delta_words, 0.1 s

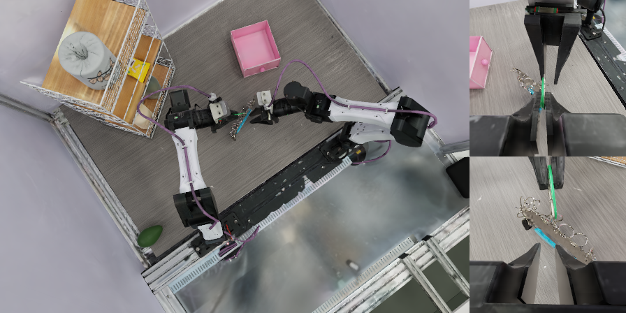R 60 1040 256, -92 37 -14, -14 4 99, 23. L -3 979 250, 93 25 26, 27 -3 -96, 3. Camera 1181, 0 99 11, 100 0 0

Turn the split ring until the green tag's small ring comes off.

R left 6 up 22 away 5 tipnear 1 cw 1 tipleft 16 open 1 L right 2 tipaway 0 close 3
